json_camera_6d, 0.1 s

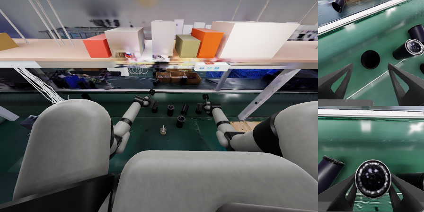R 395 10 842, 2 -1 100, 100 1 -2, 61. L -55 -22 795, 36 7 93, 86 36 -36, 89. Base. Camera 673, 1 -71 -71
{"right": {"position": [0.395, 0.010, 0.842], "rotation": [0.005, -1.000, -0.008, 1.000, 0.005, -0.016], "gripper": 0.061}, "left": {"position": [-0.055, -0.022, 0.795], "rotation": [0.364, -0.929, -0.072, 0.860, 0.365, -0.356], "gripper": 0.089}, "base": [0.000, 0.000, 0.000]}

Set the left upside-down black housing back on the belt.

{"right": {"position": [0.394, 0.010, 0.842], "rotation": [0.006, -1.000, -0.005, 1.000, 0.006, -0.005], "gripper": 0.020}, "left": {"position": [-0.055, -0.022, 0.795], "rotation": [0.364, -0.929, -0.072, 0.860, 0.365, -0.357], "gripper": 0.090}, "base": [0.000, 0.000, 0.000]}
